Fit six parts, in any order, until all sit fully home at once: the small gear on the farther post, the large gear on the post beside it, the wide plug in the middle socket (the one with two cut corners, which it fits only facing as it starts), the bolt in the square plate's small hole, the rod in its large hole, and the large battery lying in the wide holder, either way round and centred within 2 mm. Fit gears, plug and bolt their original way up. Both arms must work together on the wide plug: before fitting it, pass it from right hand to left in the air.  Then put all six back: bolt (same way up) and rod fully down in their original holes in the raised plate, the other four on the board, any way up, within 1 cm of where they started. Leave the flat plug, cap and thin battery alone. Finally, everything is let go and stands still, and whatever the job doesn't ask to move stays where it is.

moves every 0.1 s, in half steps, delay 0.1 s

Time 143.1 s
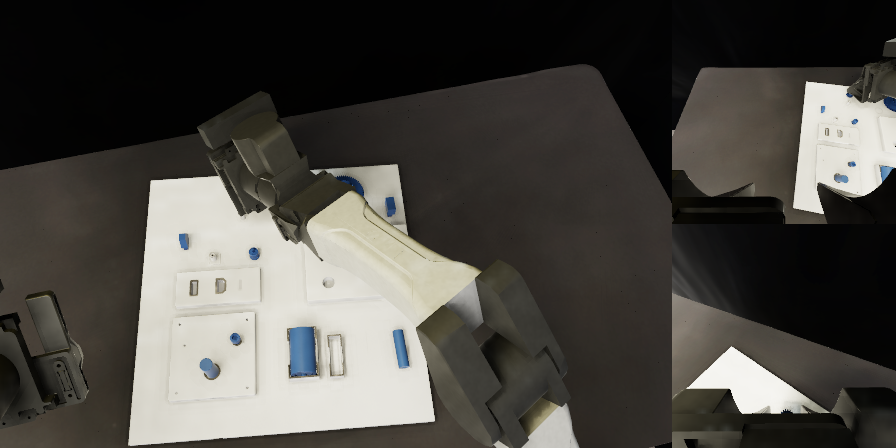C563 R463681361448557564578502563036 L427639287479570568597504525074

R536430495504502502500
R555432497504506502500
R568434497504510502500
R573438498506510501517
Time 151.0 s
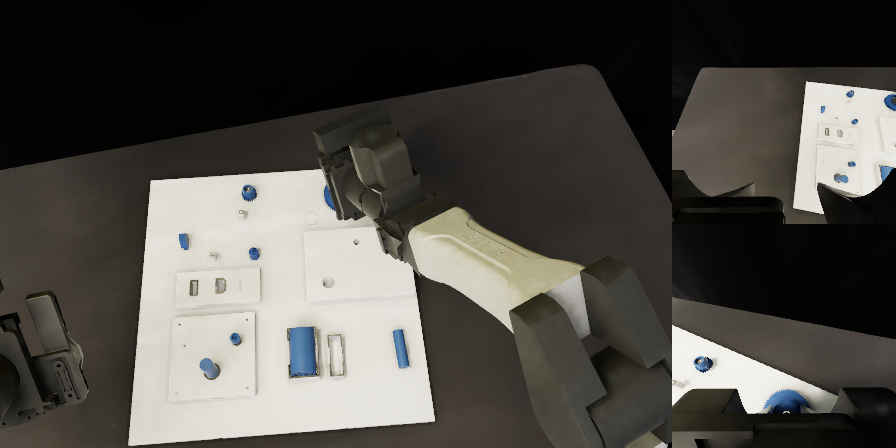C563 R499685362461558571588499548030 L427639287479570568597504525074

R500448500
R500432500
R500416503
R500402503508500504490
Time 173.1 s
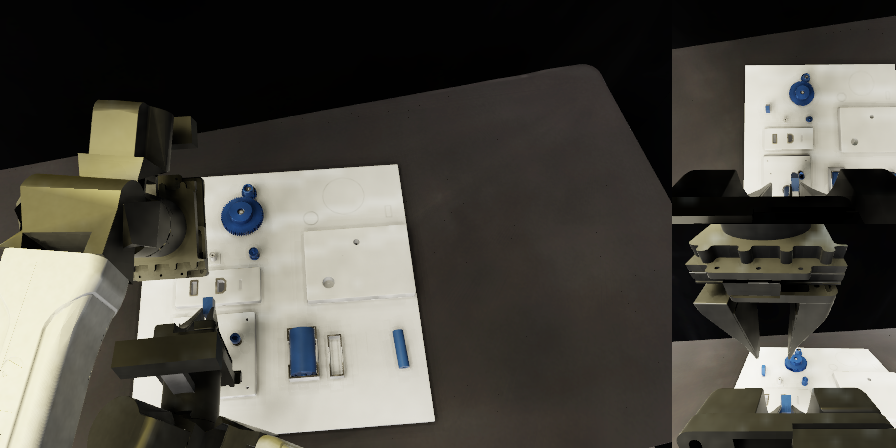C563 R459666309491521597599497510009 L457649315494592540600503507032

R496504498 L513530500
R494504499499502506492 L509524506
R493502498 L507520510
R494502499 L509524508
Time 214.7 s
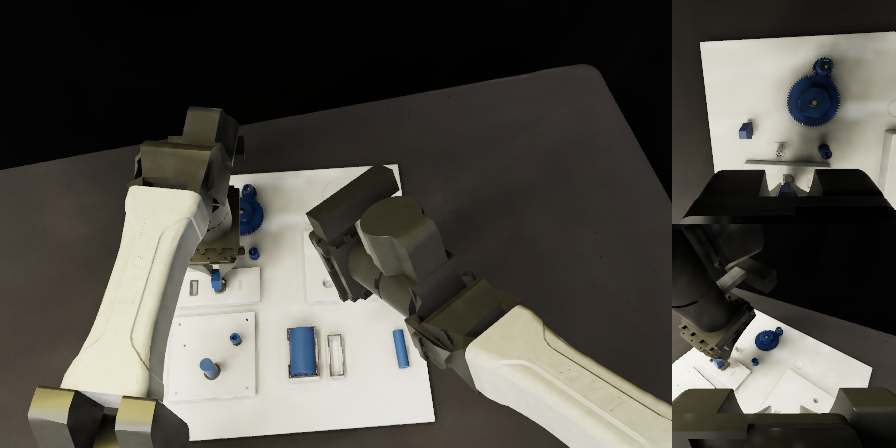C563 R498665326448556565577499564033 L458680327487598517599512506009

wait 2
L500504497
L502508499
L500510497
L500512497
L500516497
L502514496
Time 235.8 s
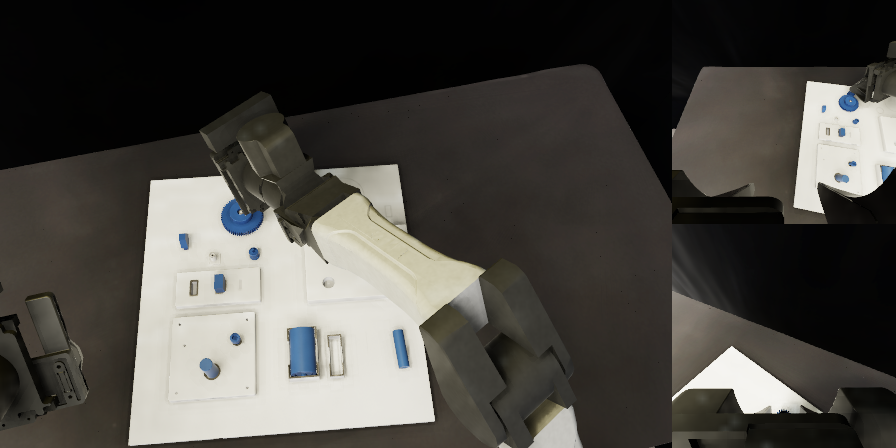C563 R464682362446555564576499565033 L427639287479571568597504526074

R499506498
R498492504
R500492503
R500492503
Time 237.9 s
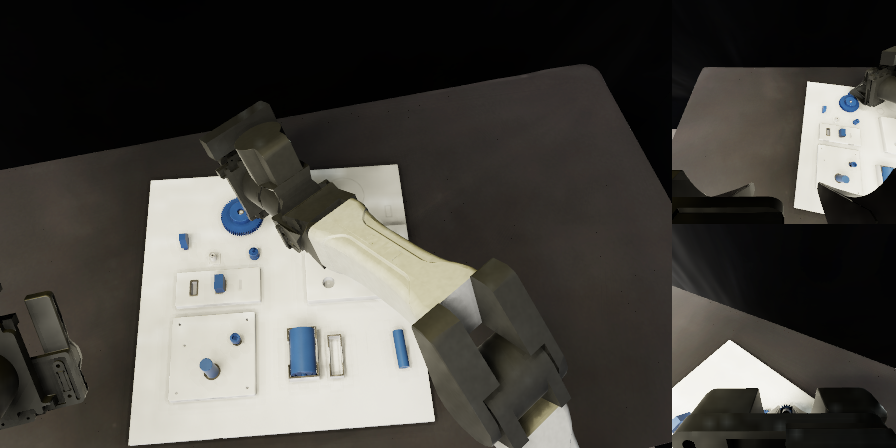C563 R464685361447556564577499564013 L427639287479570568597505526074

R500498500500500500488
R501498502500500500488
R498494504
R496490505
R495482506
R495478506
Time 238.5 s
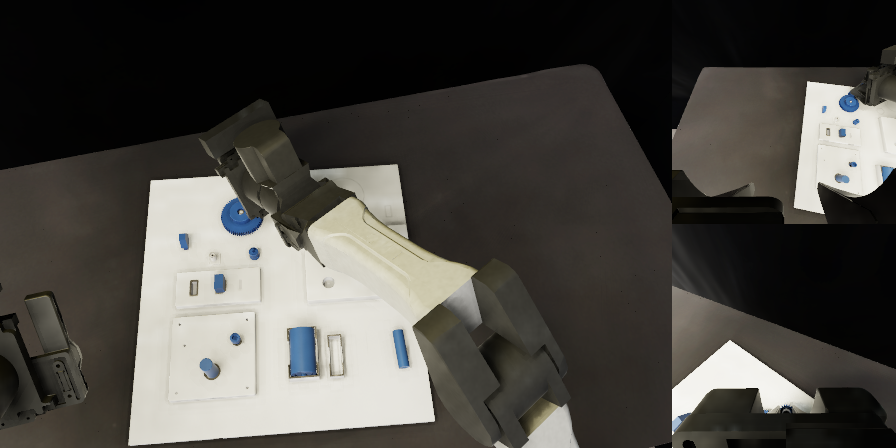C563 R464684361448557563577499564013 L427639287479570568597505526074

R495472506
R495468506
R495458506
R495446506
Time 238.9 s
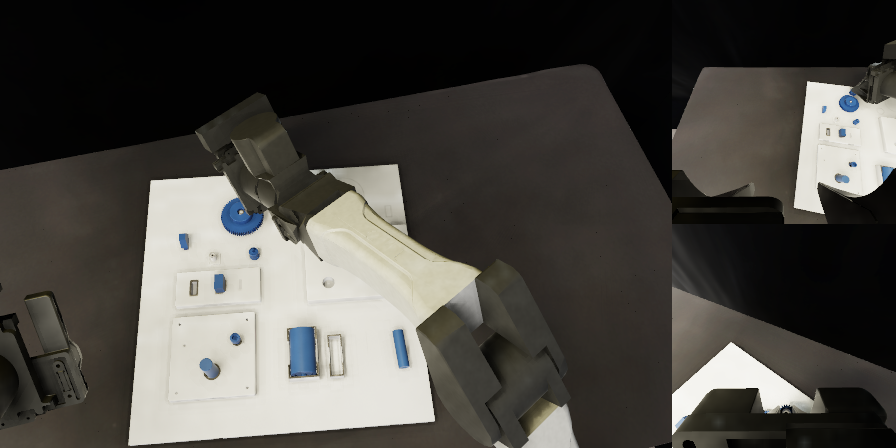C563 R464682361448558563577499564013 L427639287479570568597505526074

R495426506505500504490
R498414504
R508426494
R515434486
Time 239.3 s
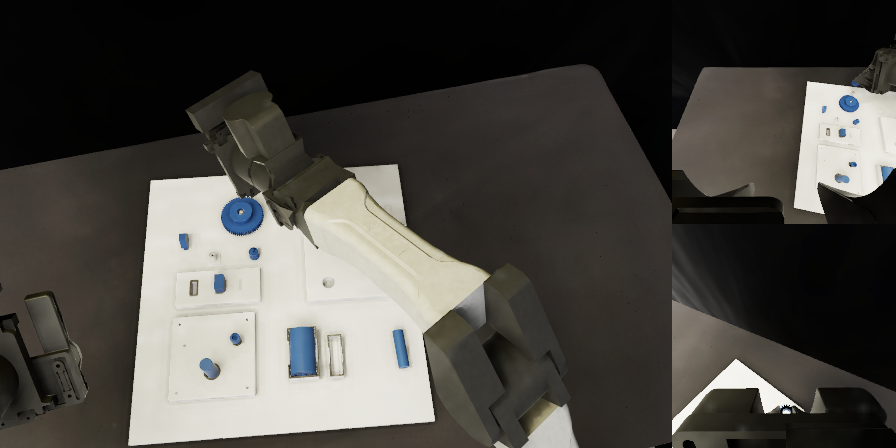C563 R461670364446553565577499564013 L427639287479570568597505526074

R531456477494502495490
R543464473494502495490
R550462473
R554466472499504498490
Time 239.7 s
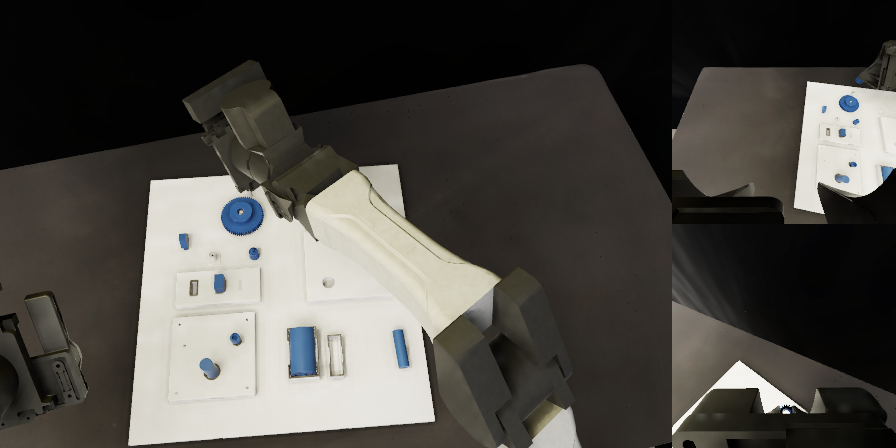C563 R463668362447555564577499564013 L427639287479570568597505526074

R551472475500506500490
R551478482501506502490
R552476489502508503490
R553474491505508504490
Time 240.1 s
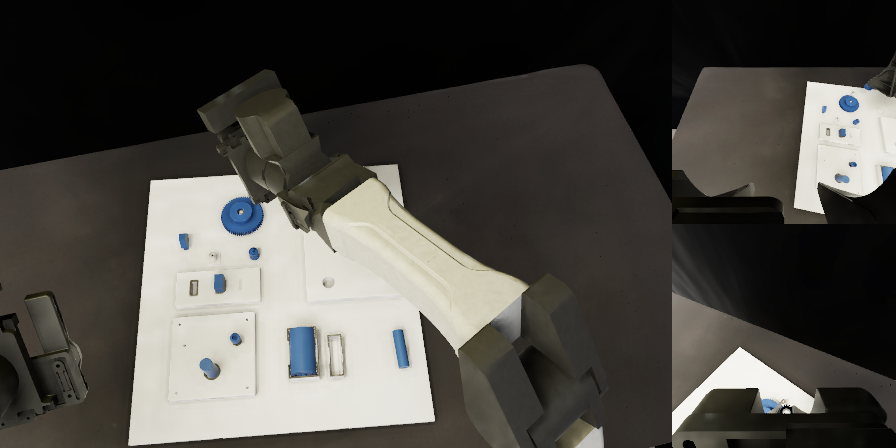C563 R469669357449559563577499563013 L427639287479570568597505526074

R554470490506508505490
R554466490509508506490
R556468488509508506490
R559472489509510506490
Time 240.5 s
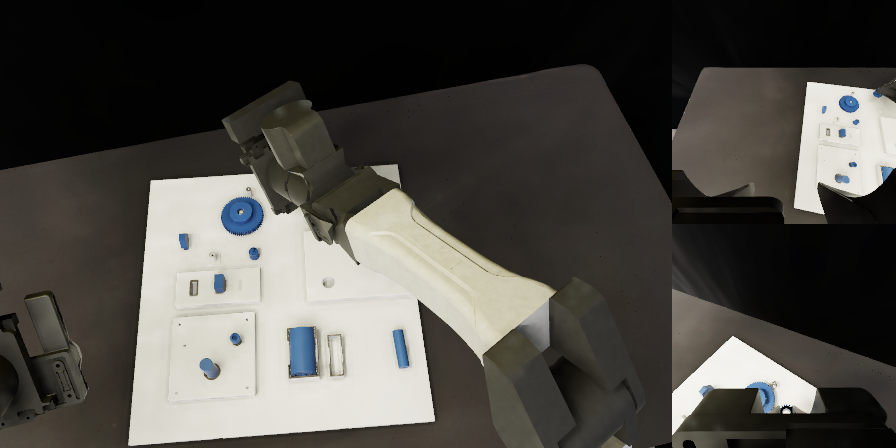C563 R476670354451560564579499561013 L426639287479570568597505526074

R562482486508508504490
R562492486508508504490
R547508493508506504490
R530520497508504504490
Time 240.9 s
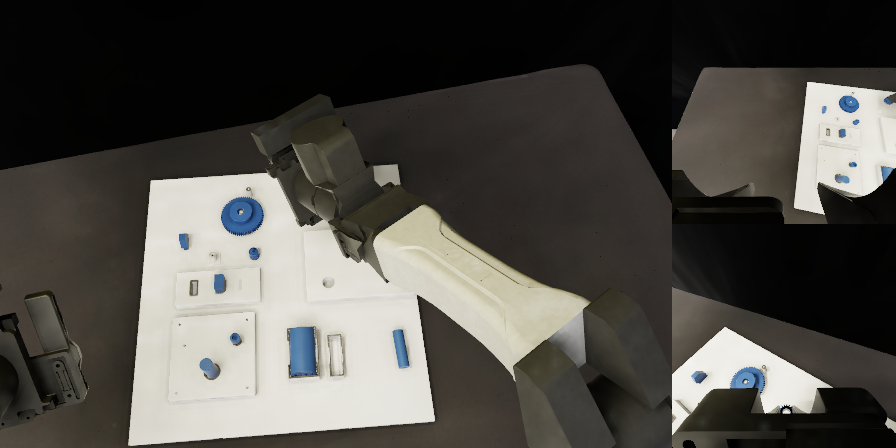C563 R484672351453560565581499559013 L426639287479570568597505526074

R514510502509502506490
R510512503508502504490
R508516504508502504490
R510526503
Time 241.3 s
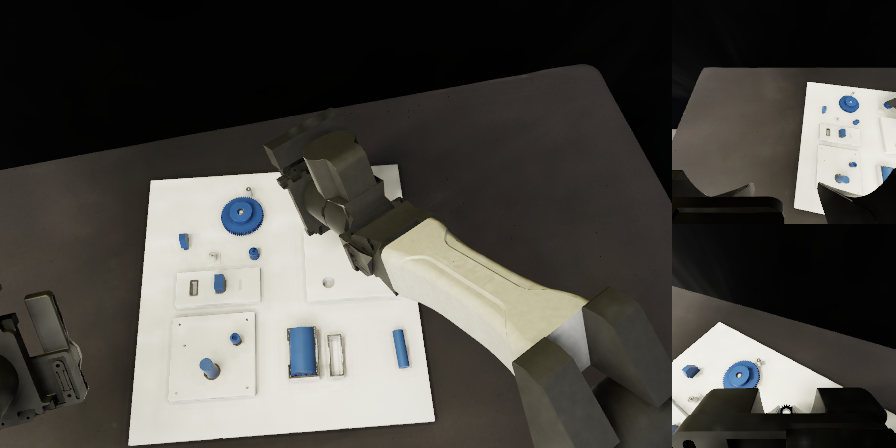C563 R486676351453557567581499558013 L426639287479570568597505526074

R512530499
R512534499
R512538499
R513546498
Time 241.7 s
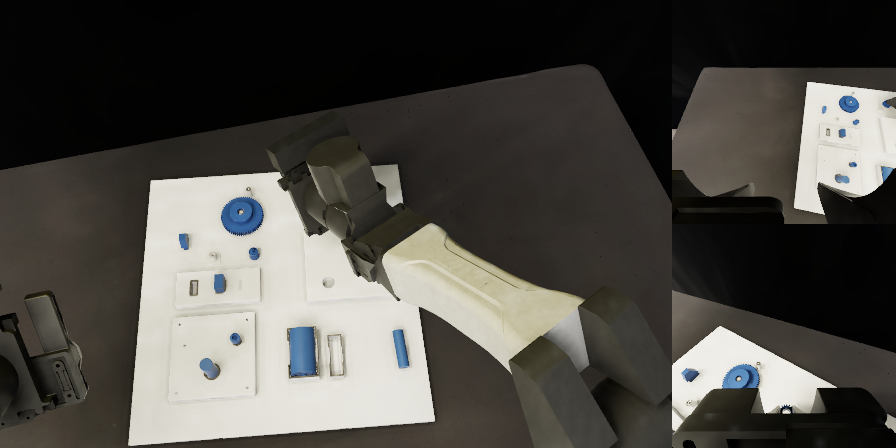C563 R485676352452554569581499558013 L426639287479570568597505526074

R515554494495502496490
R517552493494502495490
R517550493494502495490
R515548494495502496490
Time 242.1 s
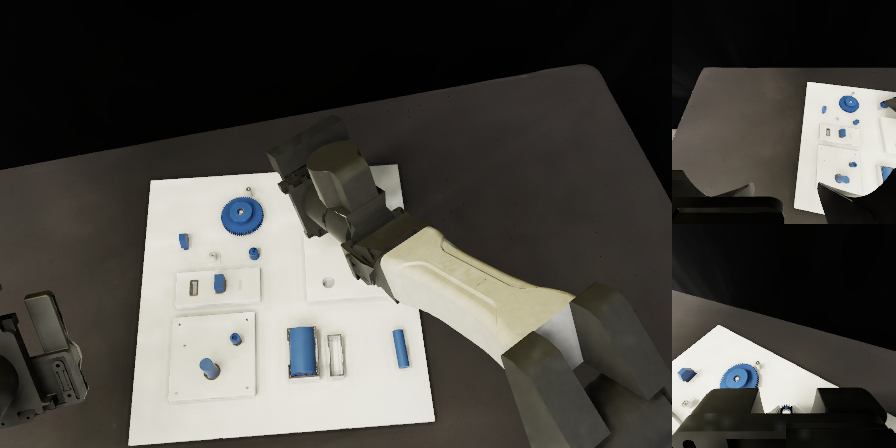C563 R485678352452554569581499558013 L426639287479570568597505526074

R515544494
R517544493495502496490
R517540493495502496490
R516536491495502496490
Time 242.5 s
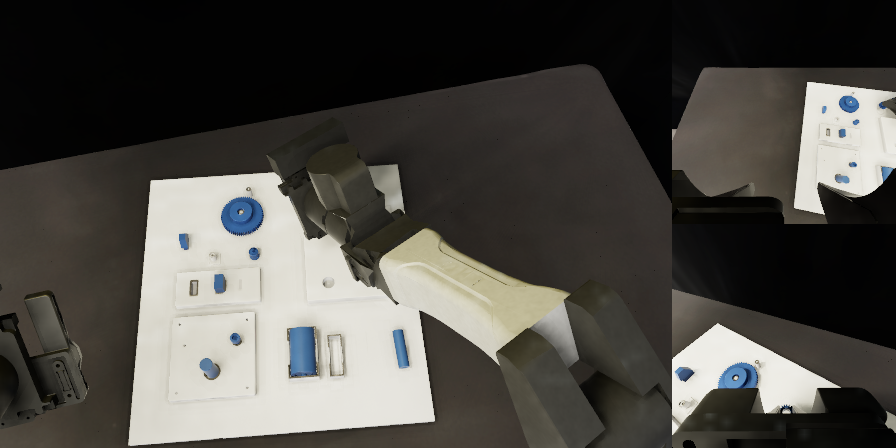C563 R485679352451554569581499558013 L426639287479570568597505526074

R517536493495502496490
R518536491495502496490
R517534493495502496490
R510520497
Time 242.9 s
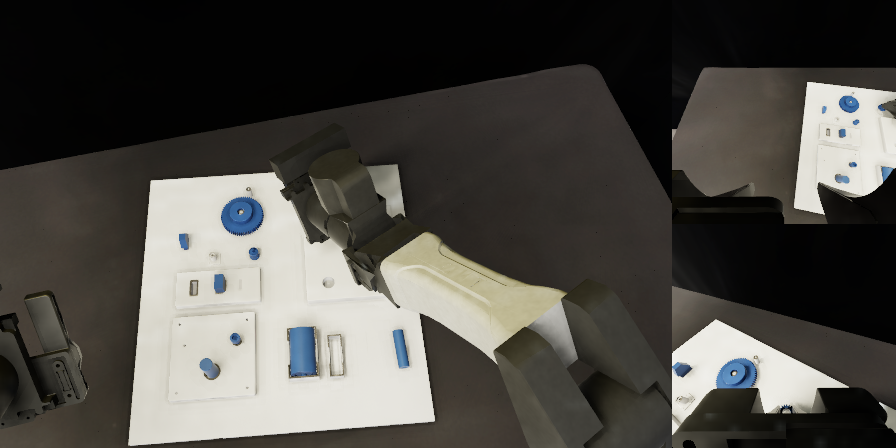C563 R486682351452555568582499558013 L426639287479570568597505526074

R503506500
R500494503
R498494501
R500496500
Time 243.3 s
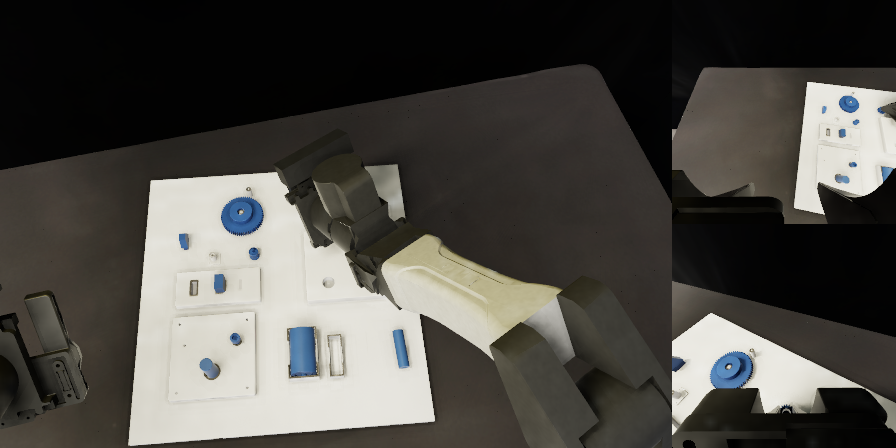C563 R487684351453556568582499557013 L426639287479570568597505526074

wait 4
R500496500
R500498500
R500500500
R500502500500500500523
R500500500500500500523
R498500501500500500522
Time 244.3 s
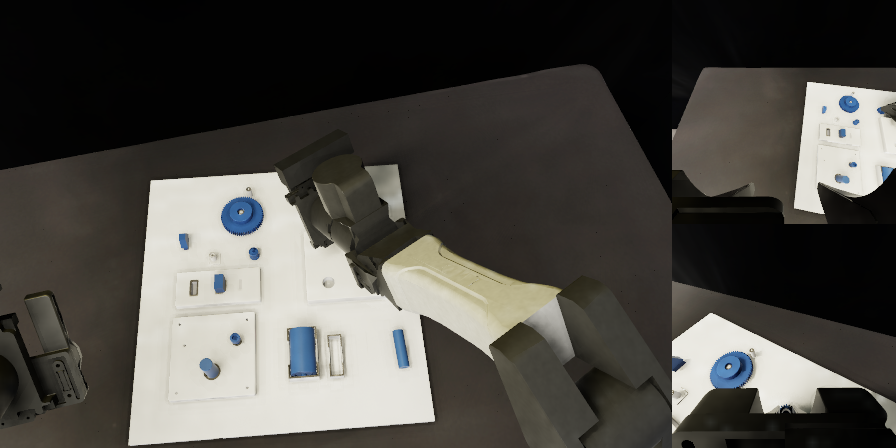C563 R487685351453556568582499557024 L426639287479570568597505526074

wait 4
R500480500
R500460500
R498442501
R498424501
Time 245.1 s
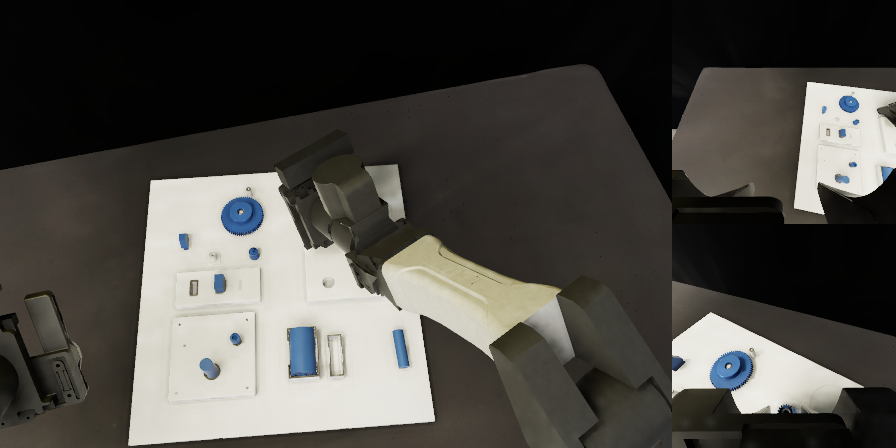C563 R487685351453557567582499557036 L426639287479570568597505526074

R490410503
R482402503
R464412502504496502500
R449428498503492500500
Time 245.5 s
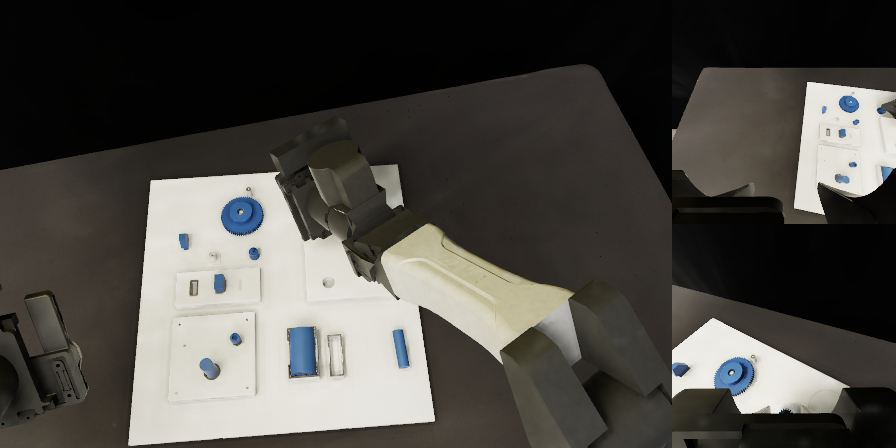C563 R486679352454557568582499557036 L426639287479570568597505526074

R431446491500488500500
R421470484498484497500
R423500483492484493517
R431526481487486490517
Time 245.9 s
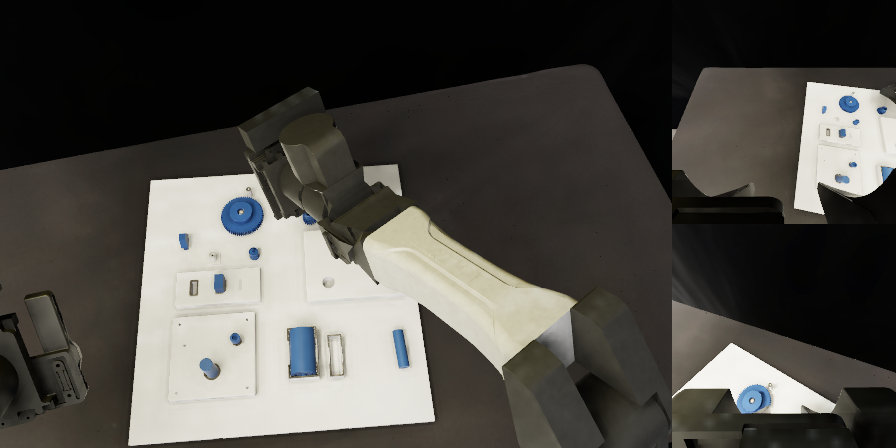C563 R476667354449552569580499560040 L426639287479570568597505526074

R443536480486486488508
R447532479487484490500
R449530481491486492500
R447530482492488493500
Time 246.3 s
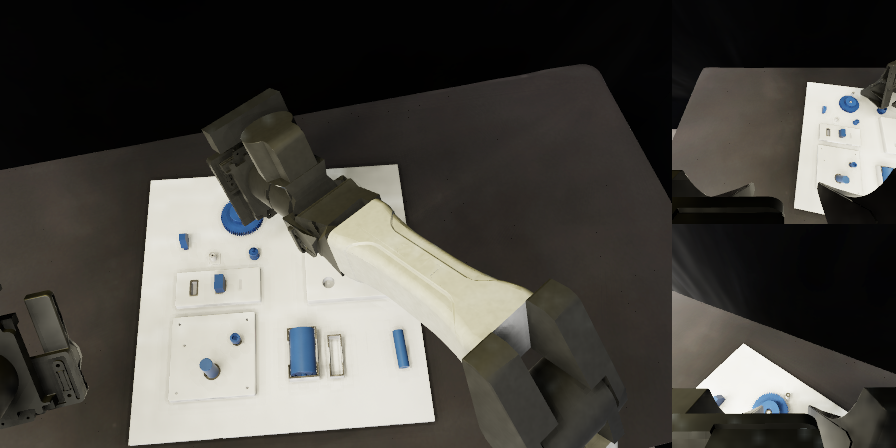C563 R467671354447555564577499564052 L426639287479570568597505526074

R459542481494490495500
R473550480494492495500
R485548484495494496500
R490538487498494497500
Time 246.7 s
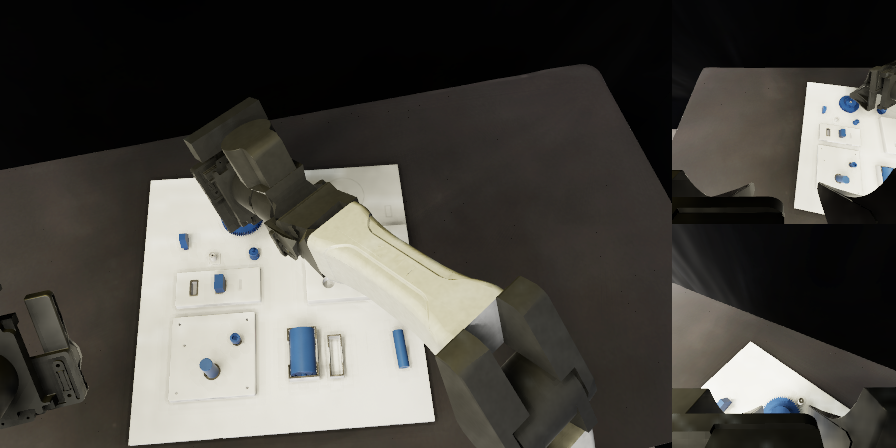C563 R463675353446557562575499566052 L426639287479570568597505526074

R489538488498494497500
R490538490498494497500
R490540490
R492540489
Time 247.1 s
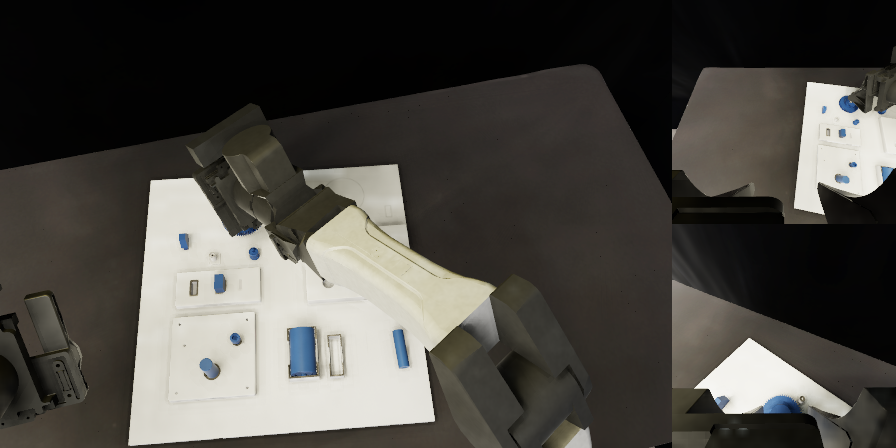C563 R463678353446557562575499566052 L426639287479570568597505526074

R490534487
R489534488
R490534490
R489530488
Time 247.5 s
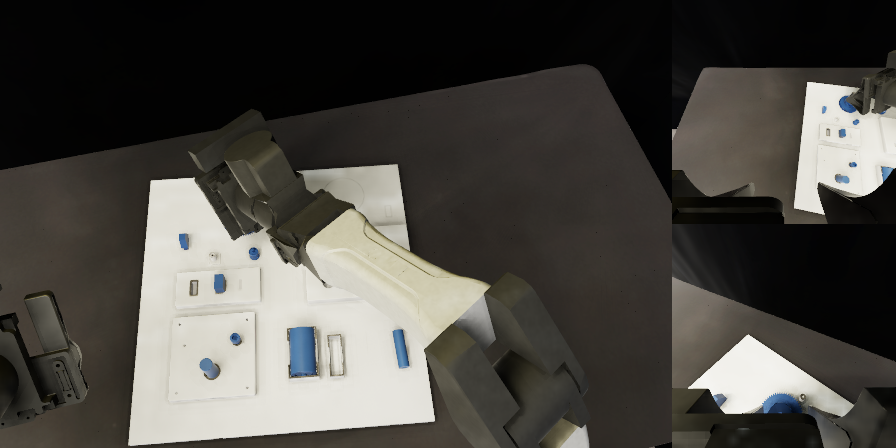C563 R463680353446557562575499566052 L426639287479570568597505526074

R490528487
R490524487
R490522487
R490522487
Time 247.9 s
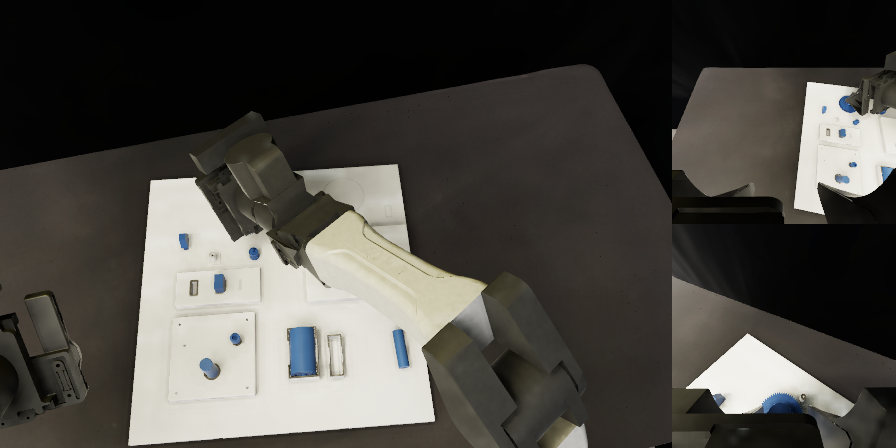C563 R463681353446557562575499566052 L426639287479570568597505526074

R492522489
R492516489
R495508494
R498498497
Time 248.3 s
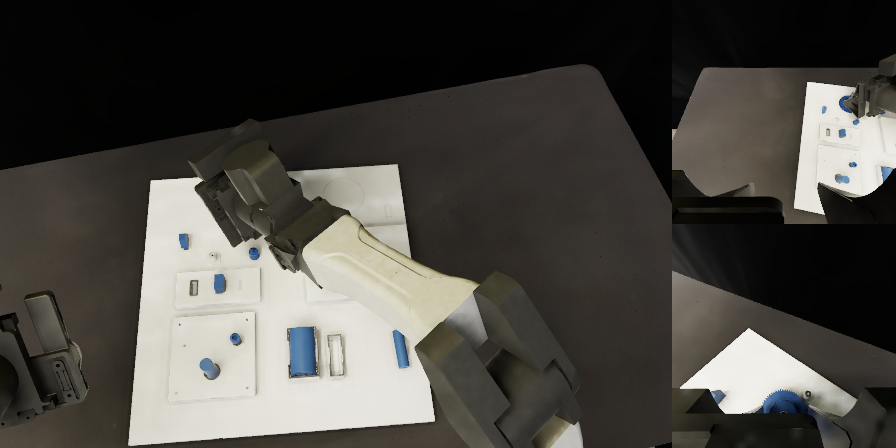C563 R462685352447559561575499567052 L426639287479570568597505526074

R498494501
R498494501
R498494501
R498494501
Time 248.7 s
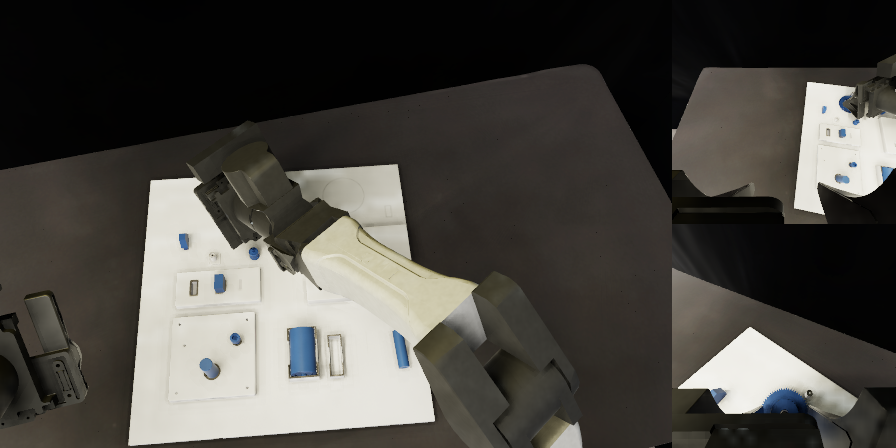C563 R462685351446559560574498567052 L426639287479570568597505526074

R498496501
R498496501
R498496501
R498496501
R500496503
R500496503
R500494503
R501496502
R500496503
R501496502
R501496502
R501496502
R501498502501502502460
R501498502501500502460
R501498502501500502462
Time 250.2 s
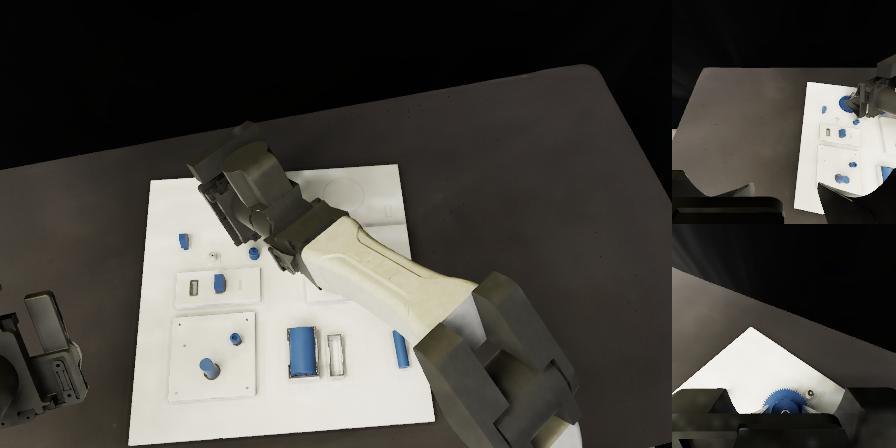C563 R462685351446559560574498568034 L426639287479570568597505526074

R501498502501502502471
R501498502501502502472
R501498502501502502472
R499494506
R498490507
R496482505
R495474506
R496466508
R496456508
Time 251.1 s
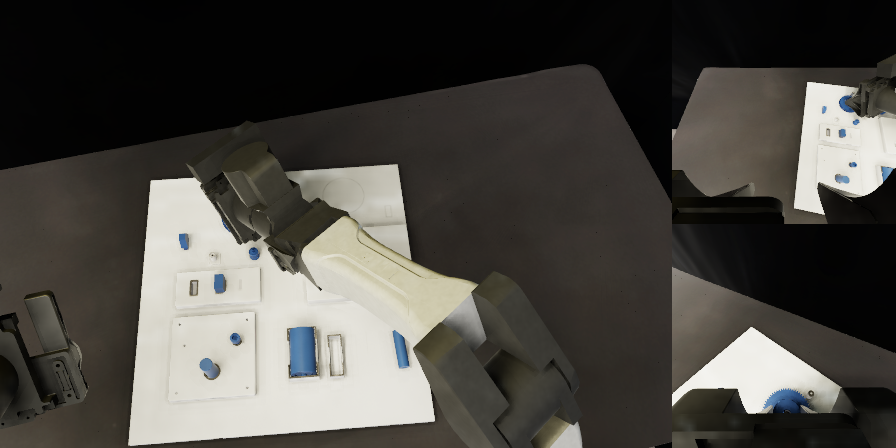C563 R462685351446559560573499568030 L426639287479570568597505526074

R496446508
R495436506
R496414508
R496396508
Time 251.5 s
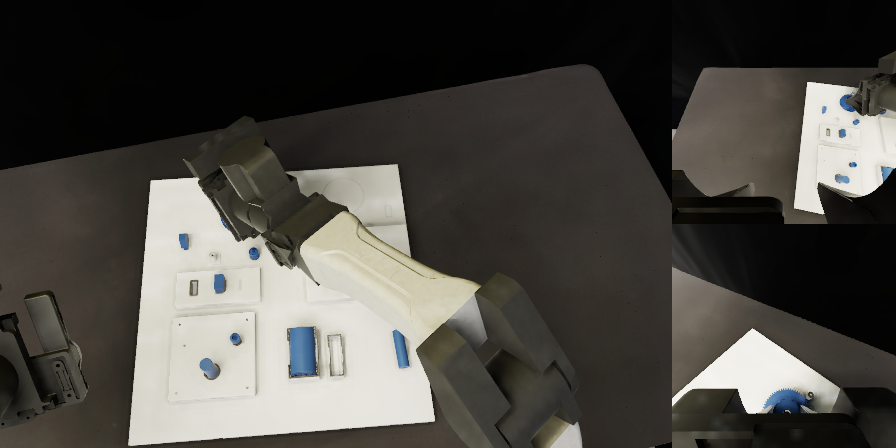C563 R462683351446560559573499568030 L426639287479570568597505526074

R502382509
R508374507505502504490
R537402503501506502490
R560426500499510498490
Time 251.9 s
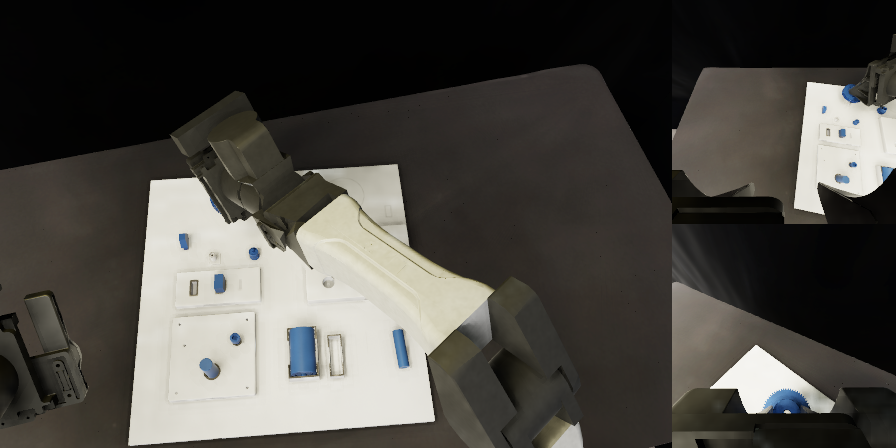C563 R460671353445558560573499568030 L426639287479570568597505526074

R579448506498514497490
R592468509495516496490
R596484509495518496490
R595490507496516498490
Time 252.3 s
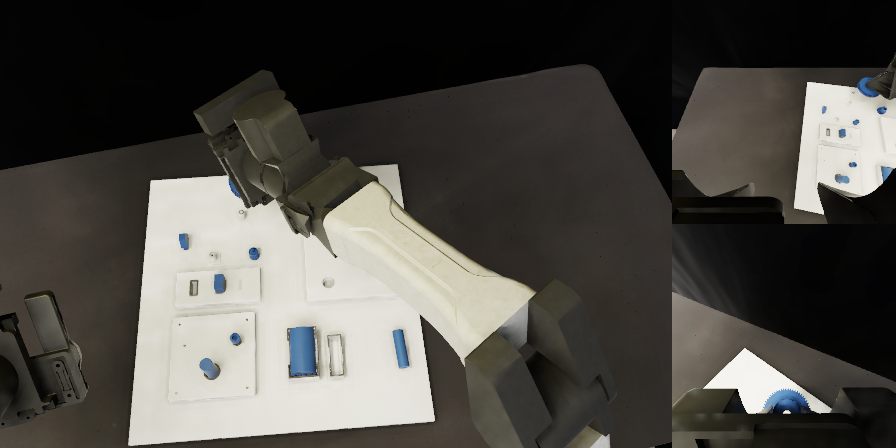C563 R469667356448558563577499564030 L426639287479570568597505526074

R592482509500518500490
R589468516504518502490
R562454516506514505490
R564454520509516506490
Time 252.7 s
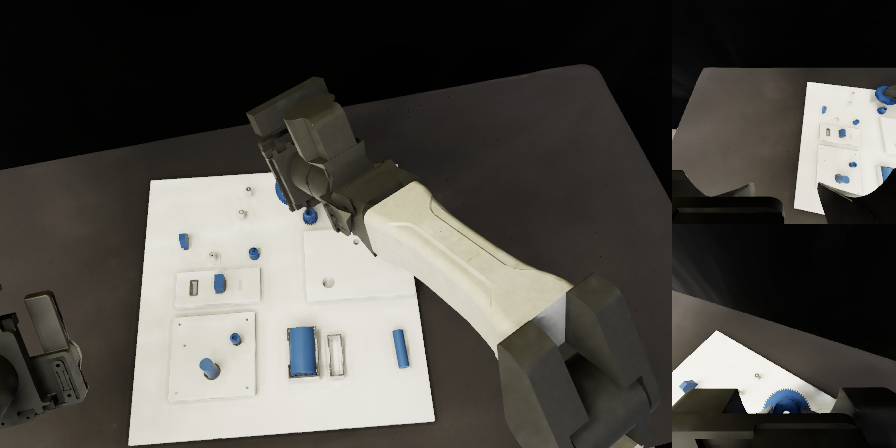C563 R486672357457563565583499556030 L426639287479570568597505526074

R570460520509518506490
R561468512508516504490
R555478514505514504490
R549484516508510504490
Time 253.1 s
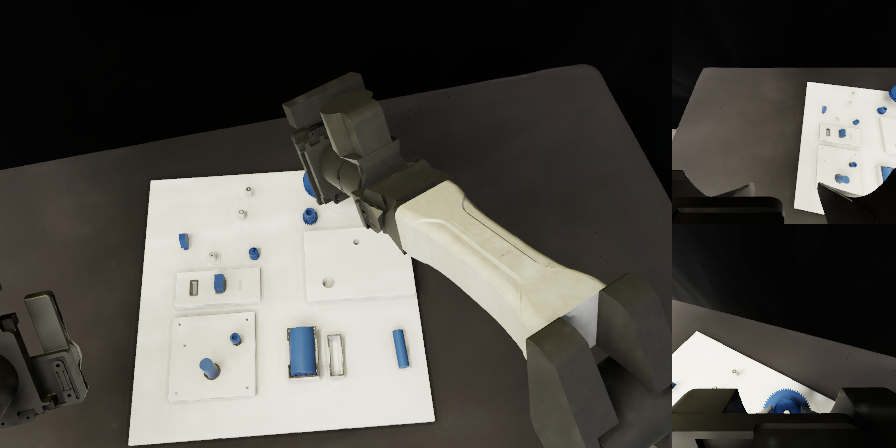C563 R493672359460562567585499552030 L426639287479570568597505526074

R534500509508508504490
R521512505505504504490
R507496502506502505490
R499496506508502504490
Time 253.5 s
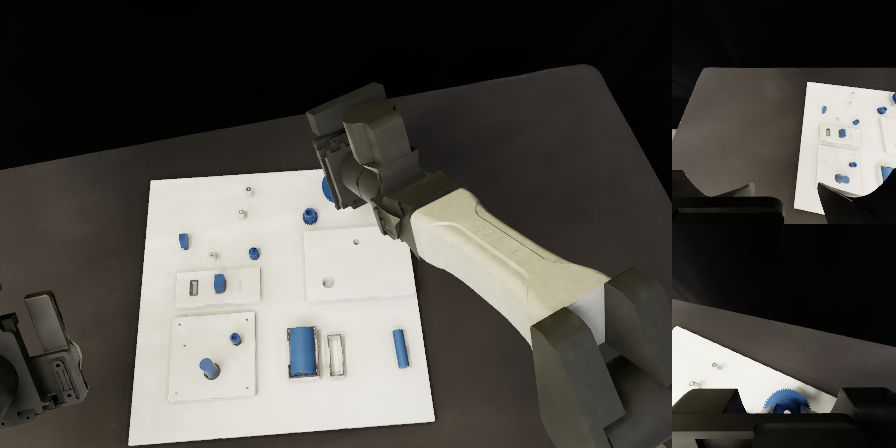C563 R499677360462562569587499549030 L426639287479570568597505526074

R499504506508502504490
R500514503
R502514503
R501516502
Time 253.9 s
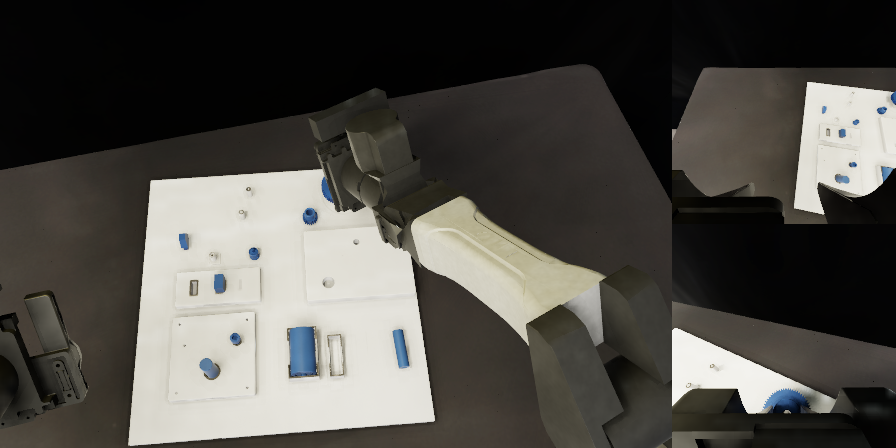C563 R499678361461559571587499549030 L426638287479570568597505526074

R501520502
R503528498
R505534496
R505538496495502496490
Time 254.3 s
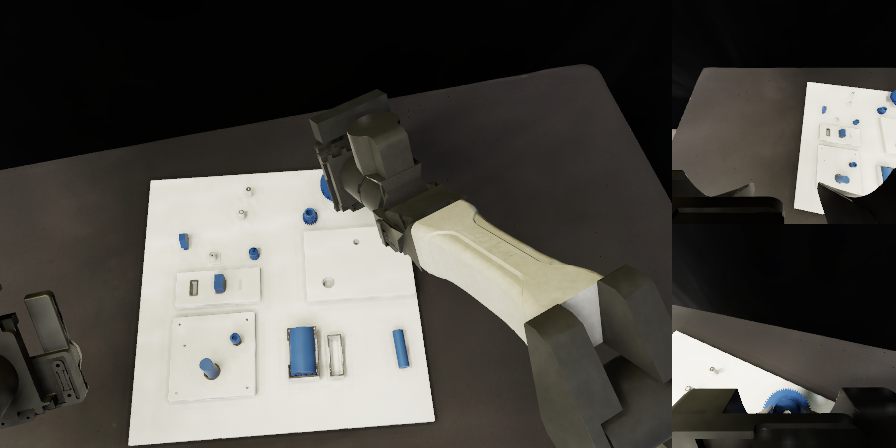C563 R498678362460557572587499549030 L426638287479570568597505526074

R505542496493502498490
R505538496493502498490
R506532495493502498490
R505526494495502496490
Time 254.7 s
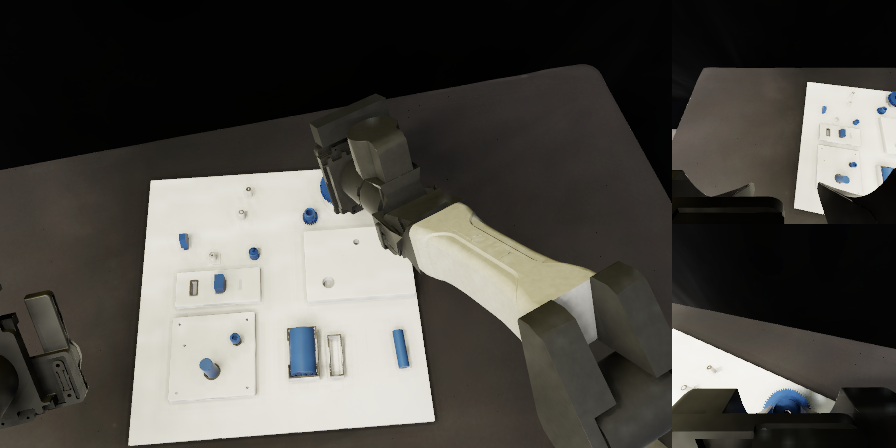C563 R498681362460557572587499549030 L426638287479570568597505526074

R504524495495502496490
R505524494495502496490
R506524495495502496490
R506522495493502498490
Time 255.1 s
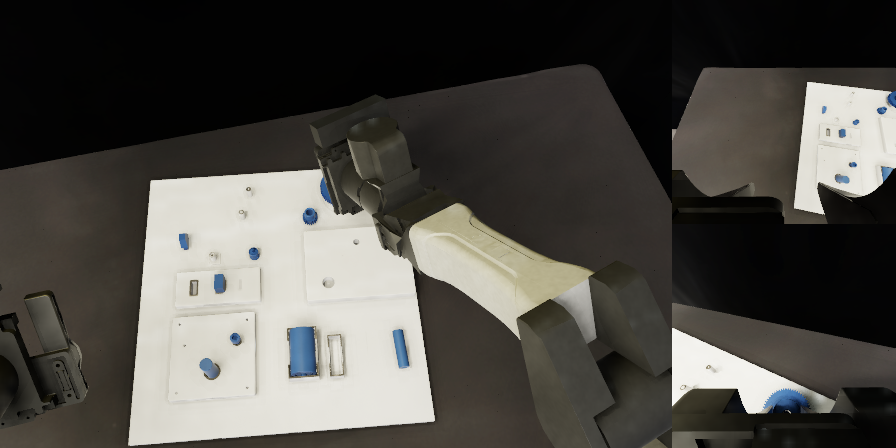C563 R498681362460557572587499549030 L426638287479570568597505526074

R504518495
R502510496
R502504496
R503502498
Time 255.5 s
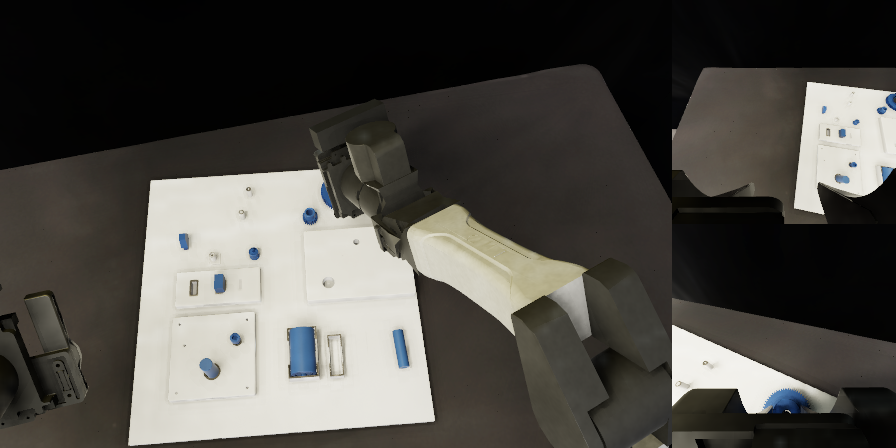C563 R499683361461558571587499549030 L426638287479570568597505526074

R503502498
R502502496
R502502496
hold
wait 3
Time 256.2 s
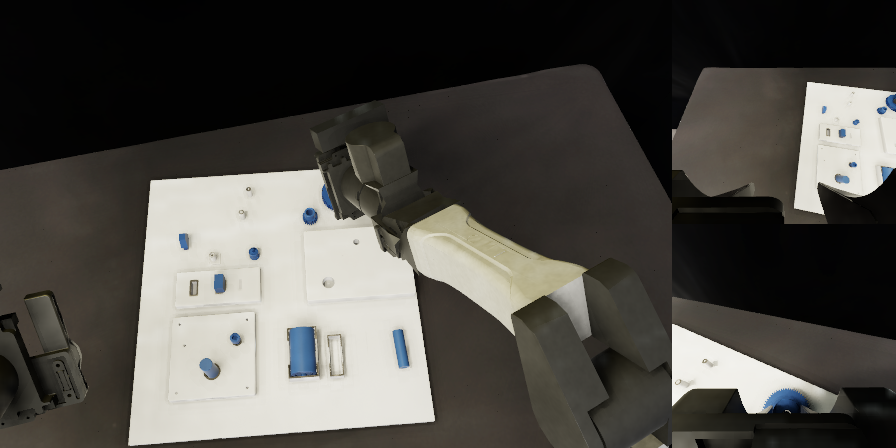C563 R499684361461559571587499549030 L426638287479570568597505526074

hold
R500496503
R500496503
R500496503
hold
R500496503
hold
R498500501
R500502503
R500502503503500500524
R500502503503500500524
R500502503502500499523
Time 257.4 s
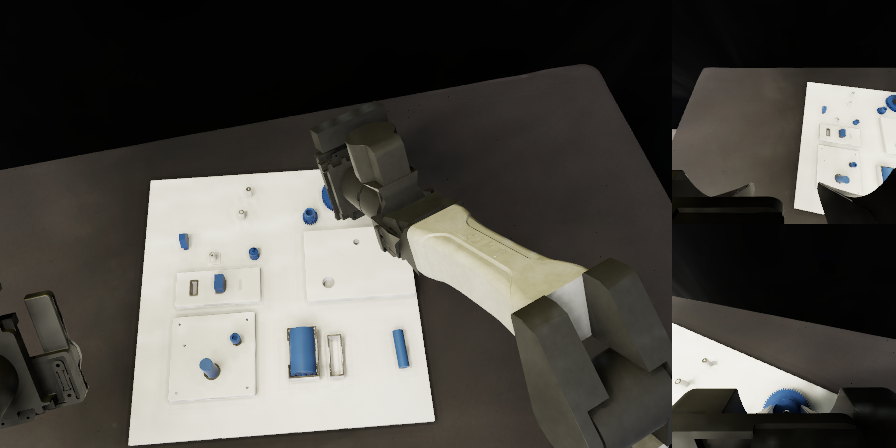C563 R499684361461559571587499549039 L426638287479570568597505526074

hold
hold
hold
hold
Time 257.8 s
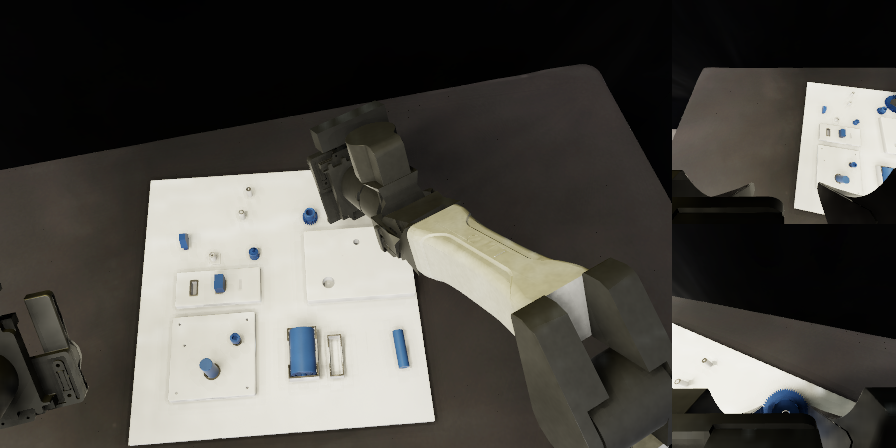C563 R499684361462559571588499548053 L426638287479570568597505526074

hold
R500482503
R498462501
R498444501
R500428503
R498414501
R496404498
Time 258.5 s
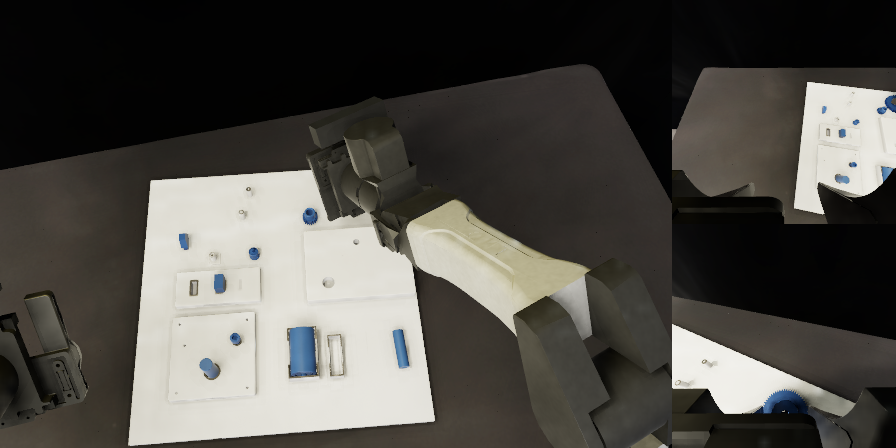C563 R499683361462561570588499548053 L426638287479570568597505526074

R484410482504502502500
R471412471505506504500
R448422454504512505500
R430432440501516504500
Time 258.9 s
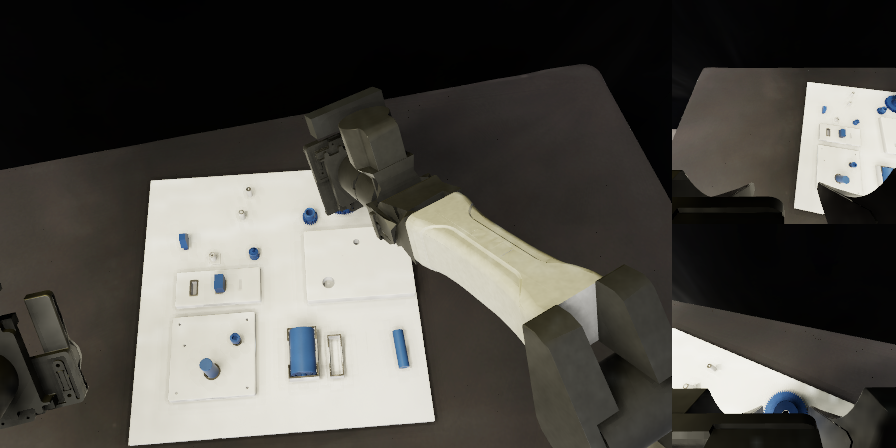C563 R498678360465562570589498546053 L426638287479570568597505526074

R437438445501518504500
R442438446500522507481
R449440451502526506481
R448442449502528506493
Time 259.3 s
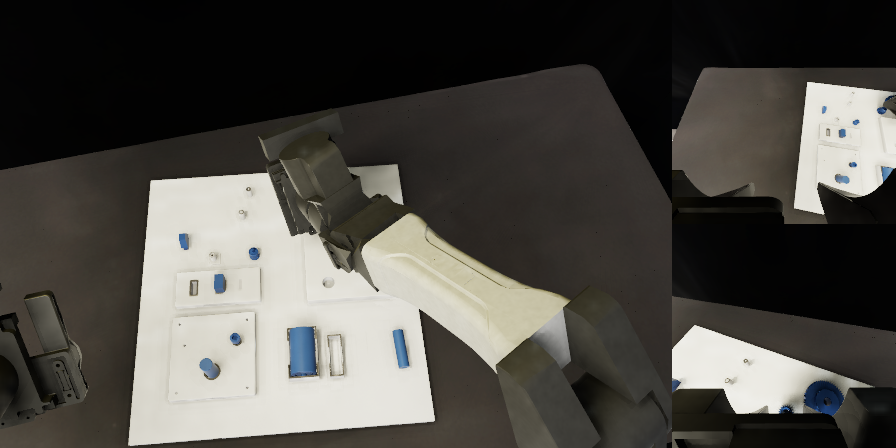C563 R486677351470564571591498541033 L426638287479570568597505526074

R440444442499526506508
R436454438499526506500
R456468451497524502500
R467488455494522499500
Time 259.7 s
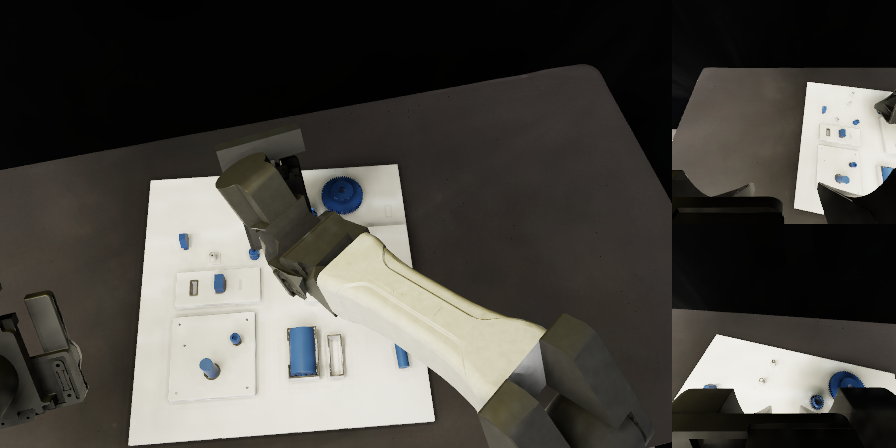C563 R475670342475562575595499532033 L426638287479570568597505526074

R473504457490522497500
R470510453489522496500
R462508446490520497500
R461502444493518498500
